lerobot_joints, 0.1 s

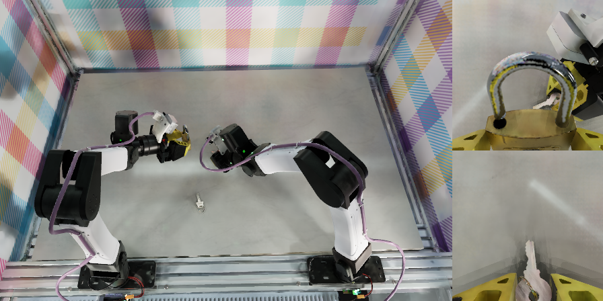R joints 43 117 63 6 0 0, 364 31 17, 50 45 -74, 68 -74 1, 18. L joints -5 98 44 14 53 23, 369 139 102, 38 -83 -40, -85 -49 18, 47. Camera -174 22 948, 51 -1 -86, -2 -100 0
{"right_j1.pos": 43.0, "right_j2.pos": 117.2, "right_j3.pos": 63.5, "right_j4.pos": 5.6, "right_j5.pos": 0.5, "right_j6.pos": 0.4, "right_grip.pos": 20, "left_j1.pos": -5.3, "left_j2.pos": 98.0, "left_j3.pos": 43.5, "left_j4.pos": 14.0, "left_j5.pos": 52.5, "left_j6.pos": 23.1, "left_grip.pos": 51}

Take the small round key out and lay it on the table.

{"right_j1.pos": 43.1, "right_j2.pos": 117.1, "right_j3.pos": 64.1, "right_j4.pos": 5.7, "right_j5.pos": -0.1, "right_j6.pos": 0.5, "right_grip.pos": 0, "left_j1.pos": -3.4, "left_j2.pos": 101.5, "left_j3.pos": 40.7, "left_j4.pos": 24.7, "left_j5.pos": 55.8, "left_j6.pos": 30.2, "left_grip.pos": 2}
